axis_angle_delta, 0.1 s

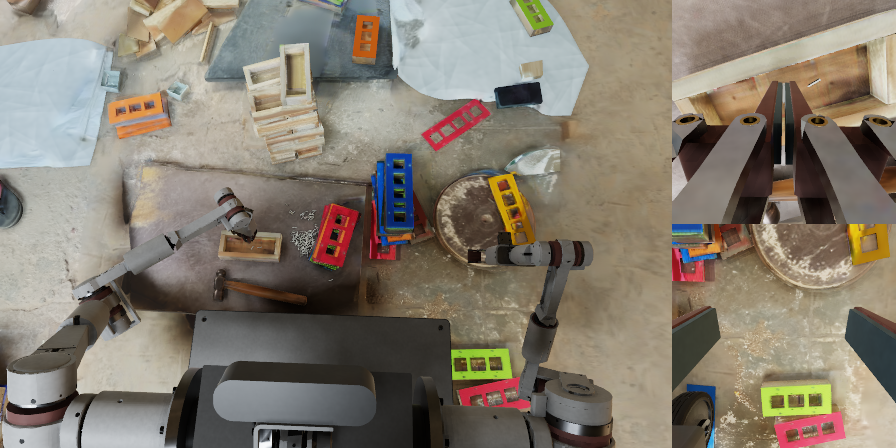R 393 -399 282, 26 0 -97, 0 -100 0, 78. L 493 241 64, 1 0 -100, -32 -95 0, 2. Camera 36 -44 1443, 35 2 -94, 4 -100 -1

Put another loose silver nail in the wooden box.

right position: 0.0 0.0 0.0; rotation: 0.48 0.87 -0.14 0.1
left position: -1.3 1.2 -2.2; rotation: 0.01 0.12 -0.99 6.1; gripper: 0.1
